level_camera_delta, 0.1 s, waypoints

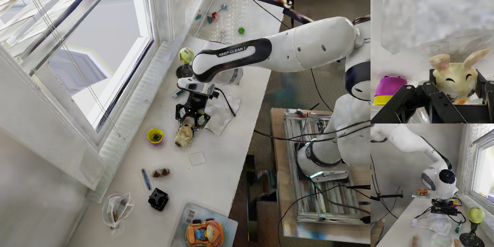R 5 893 417, -30 68 -67, 91 1 -40, 50. Camera 915, 0 89 45, 100 0 0

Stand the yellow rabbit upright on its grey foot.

R502454500546500479460
